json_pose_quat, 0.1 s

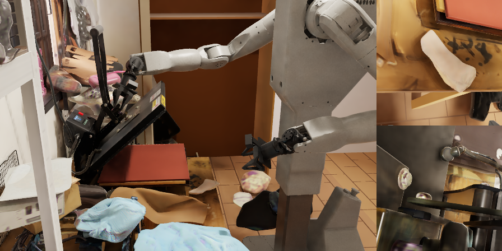R 802 -83 335, 34 56 -76, 85 17 50, 29. L 317 253 216, 67 -48 -57, -15 -83 53, 55. Base. Camera 643 1495 819, -9 -94 -34, -100 9 0
{"right": {"position": [0.802, -0.083, 0.335], "rotation": [0.024, -0.544, -0.764, -0.347], "gripper": 0.029}, "left": {"position": [0.317, 0.253, 0.216], "rotation": [0.286, 0.885, 0.032, 0.367], "gripper": 0.055}, "base": [0.000, 0.000, 0.000]}

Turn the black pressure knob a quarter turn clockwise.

{"right": {"position": [0.803, -0.077, 0.335], "rotation": [-0.027, -0.585, -0.747, -0.313], "gripper": 0.000}, "left": {"position": [0.318, 0.253, 0.216], "rotation": [0.285, 0.884, 0.033, 0.368]}}
